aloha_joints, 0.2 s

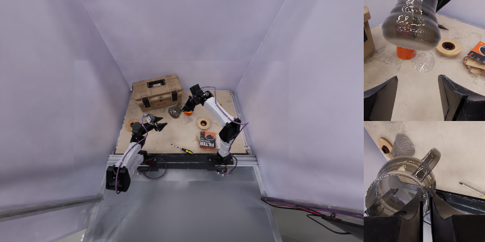R joints 32 107 108 -59 -16 62, 339 -2 232, 27 51 -82, -35 -74 -58, 6. L joints -7 45 16 33 47 -6, 249 144 215, 59 -81 3, -81 -58 6, 55. Camera -162 16 961, 48 -1 -88, 0 -100 1
[-0.128, 0.779, 0.276, 0.572, 0.818, -0.111, 0.62, 0.552, 1.865, 1.879, -1.029, -0.278, 1.089, 0.07]

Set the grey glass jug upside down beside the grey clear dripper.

[-0.222, 0.853, 0.268, 0.778, 0.745, -0.190, 0.63, 0.475, 1.788, 1.803, -1.005, -0.572, 1.220, 0.00]
